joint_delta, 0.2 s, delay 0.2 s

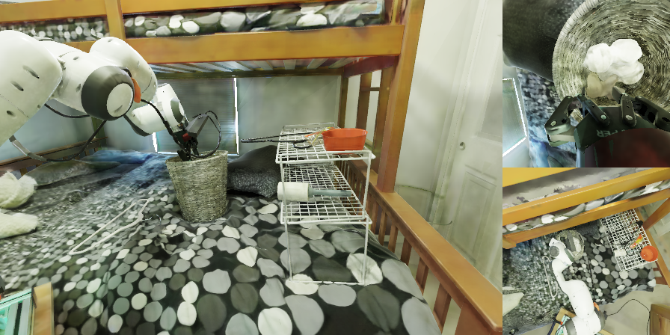R joints 18 49 32 -73 -45 137 -67, 657 525 233, 40 14 -91, -68 -61 -40, 66. Camera 224 -488 528, 57 77 -30, 80 -60 -1

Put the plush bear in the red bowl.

R501506500505501502497499
